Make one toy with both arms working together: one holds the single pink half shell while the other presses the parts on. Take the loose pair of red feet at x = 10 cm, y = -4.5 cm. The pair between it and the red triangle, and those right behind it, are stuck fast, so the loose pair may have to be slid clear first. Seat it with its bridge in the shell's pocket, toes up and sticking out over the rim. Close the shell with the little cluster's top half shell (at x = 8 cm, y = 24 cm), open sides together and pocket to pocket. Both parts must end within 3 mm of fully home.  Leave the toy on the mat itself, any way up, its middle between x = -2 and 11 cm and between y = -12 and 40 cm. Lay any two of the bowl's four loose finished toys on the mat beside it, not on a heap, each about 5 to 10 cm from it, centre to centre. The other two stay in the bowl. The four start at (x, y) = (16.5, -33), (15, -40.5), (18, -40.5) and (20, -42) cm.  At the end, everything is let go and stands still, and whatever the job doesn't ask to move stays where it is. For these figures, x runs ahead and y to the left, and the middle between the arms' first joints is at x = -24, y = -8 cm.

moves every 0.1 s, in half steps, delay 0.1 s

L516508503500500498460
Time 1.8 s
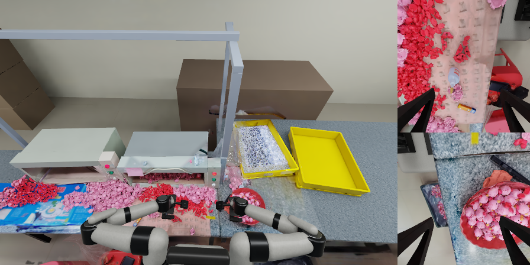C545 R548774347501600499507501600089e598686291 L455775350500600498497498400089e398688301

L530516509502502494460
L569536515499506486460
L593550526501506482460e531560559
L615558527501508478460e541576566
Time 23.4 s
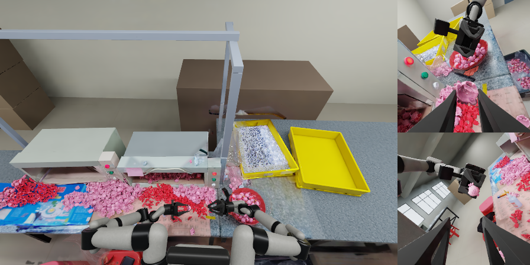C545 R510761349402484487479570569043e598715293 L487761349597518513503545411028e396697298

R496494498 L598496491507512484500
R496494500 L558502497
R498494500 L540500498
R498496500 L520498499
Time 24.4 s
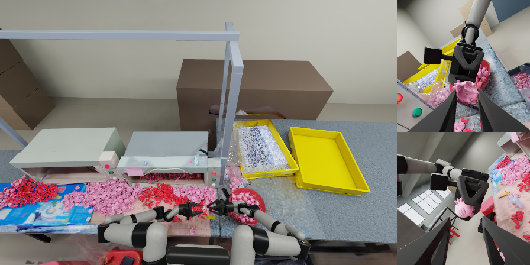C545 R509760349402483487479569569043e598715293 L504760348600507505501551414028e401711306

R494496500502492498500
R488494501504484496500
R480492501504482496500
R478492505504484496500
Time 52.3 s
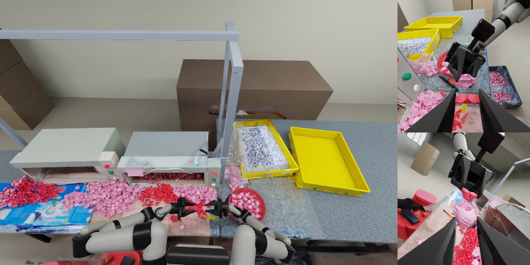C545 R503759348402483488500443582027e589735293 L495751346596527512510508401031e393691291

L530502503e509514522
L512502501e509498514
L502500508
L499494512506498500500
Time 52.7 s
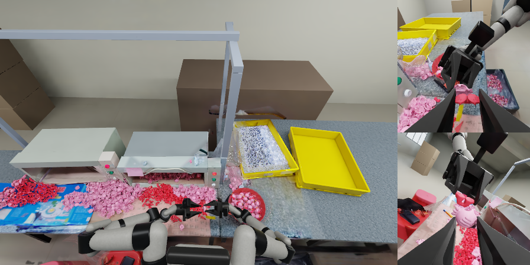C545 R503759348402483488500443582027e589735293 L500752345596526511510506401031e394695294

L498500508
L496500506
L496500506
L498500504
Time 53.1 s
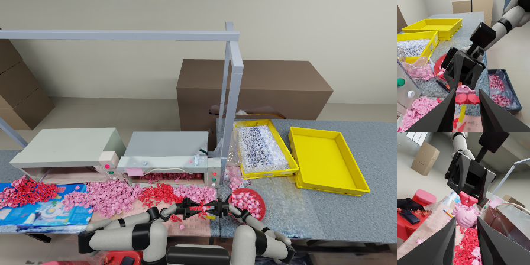C545 R503759348402483488500443582027e589735293 L500752345596525511510507401031e394695294

L498500504
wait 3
L500500504
L502500504
L508498508498502502500
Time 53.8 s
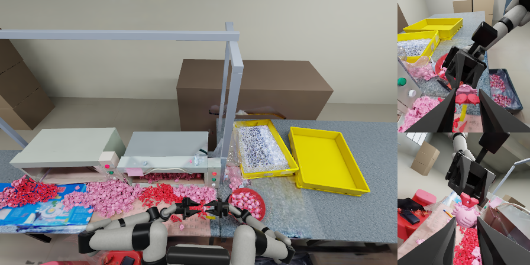C545 R503759348402483488500443582027e589735293 L500752346596525512511507401031e394695294

L510498510
L508498510496502502500
L506502504
Le506492508
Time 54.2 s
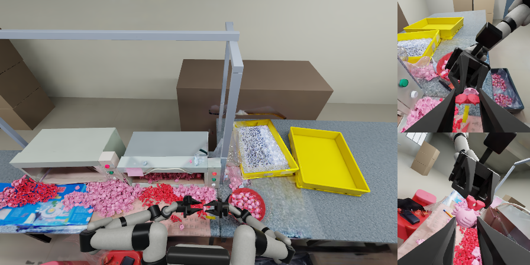C545 R503759348402483488500443582027e589735293 L501751348596527512511508401031e394695296

Le506490508
L502498496
L504496496
L502500494
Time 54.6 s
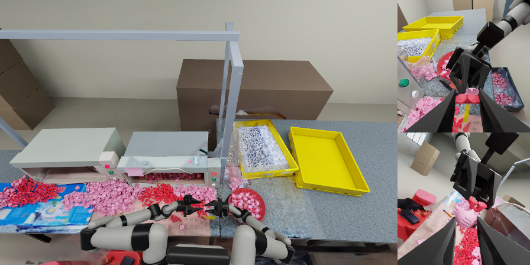C545 R503759348402483488500443582027e589735293 L501751349595527512510508401031e395694297

L502502494
L502502496
L502500496
L502500496
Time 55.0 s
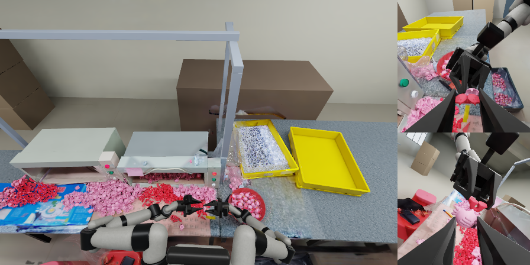C545 R503759348402483488500443582027e589735293 L501751349596527512510507401031e395694297

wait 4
L500500498
L502502496
L502504494502502500500
L502504494
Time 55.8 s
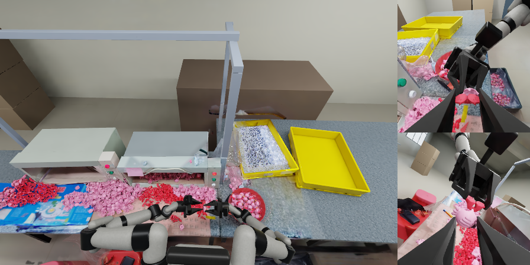C545 R503759348402483488500443582027e589735293 L502752348596527511510506401031e395694297

L502502494502502498500
L502502494
L502504496
L500504498
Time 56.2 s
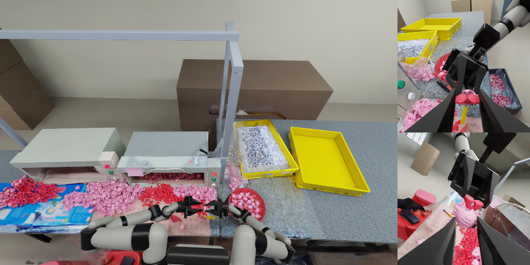C545 R503759348402483488500443582027e589735293 L502751347596526510509507401031e395695297

hold
hold
hold
hold
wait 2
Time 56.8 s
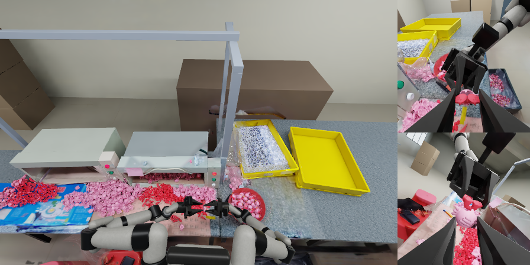C545 R503759348402483488500443582027e589735293 L502752347596526510508507401031e395695297

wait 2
L502500502
L504498504502496502500
L508498504
L510500504
L516498501
L516500503
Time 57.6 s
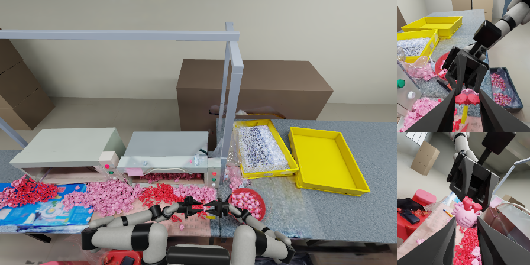C545 R503759349402483488500443582027e589735293 L503753348596527511509508401031e395696297

L512502503
L510502504e509496512
L508500504500498500500e509492512
R498496502 L506498504
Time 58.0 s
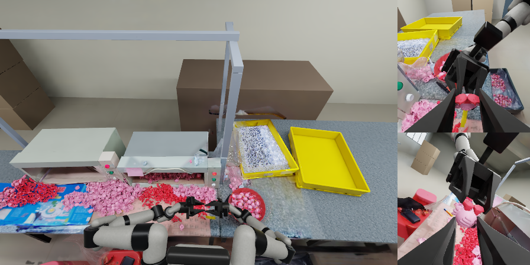C545 R503760348402484488499443582027e590735293 L505753347596527511509508401031e396697299

R496496502 L506494506
R496496500 L506496504
R496496500 L504496504
R496496500 L504496502
R496496500 L504496502
R496496500 L504496502
R496496500 L504496502
R496496500 L504496502
R496496498 L504496502500498500522
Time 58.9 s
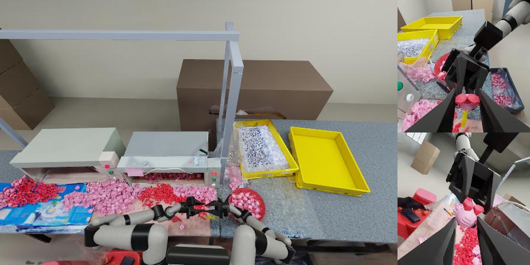C545 R503760348402484488499443582027e590735293 L505753348596527511509508401031e397696300

R496496498 L504496502500498500522
R498498500 L504496502500498500515
L500496504
R502504500
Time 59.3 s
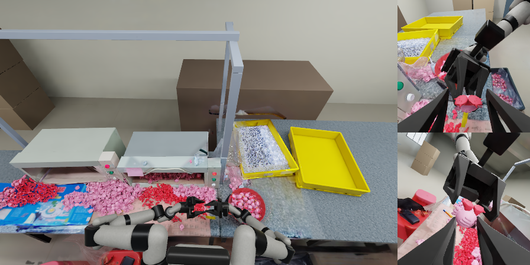C545 R503759348402483488500443582027e589735293 L505753348595527512510508401051e397696300

hold
L492498498
L482496497
L462492494500502500500
L445488491500504502500
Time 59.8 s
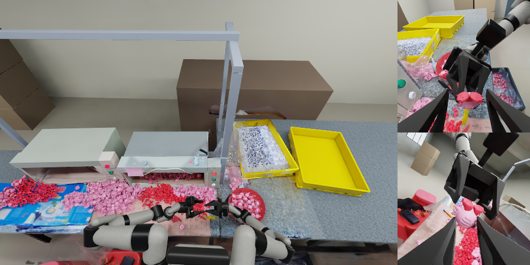C545 R503759348402483488500443582027e589735293 L503753348595527513511508401051e396694298

L433520485507518528500
L427550483514528551500
L431576485521538569500
L433588487522542575500
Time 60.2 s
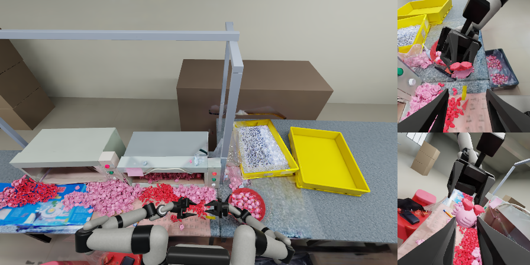C545 R503759348402483488500443582027e589735293 L491759345588548503495515401051e395687294

L439592487522544577500
L445588487522544577500
L447586487522544577500
L451582486522546575500
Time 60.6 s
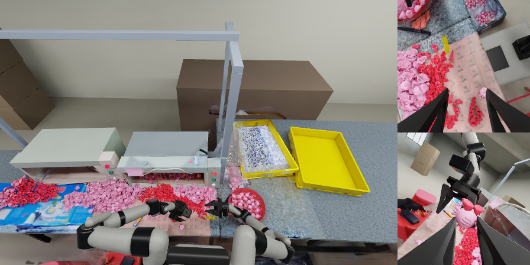C545 R503759348402483488500443582027e589735293 L477778343547588494458516411051e398685298

L457586488519544567500e537522562
L461592490517538561500e545532572
L474582501512522537500
L498566504505510514500
